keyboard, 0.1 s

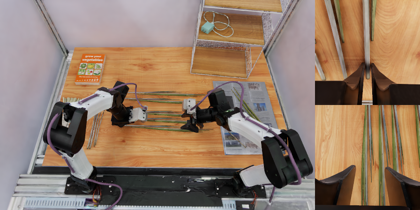R 96 868 422, -87 48 11, 7 -10 99, 46. L -183 945 447, 24 97 -3, -5 -2 -100, 6. Camera 960, -2 86 50, 100 2 0

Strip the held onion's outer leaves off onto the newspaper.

L> r13 s1 x3
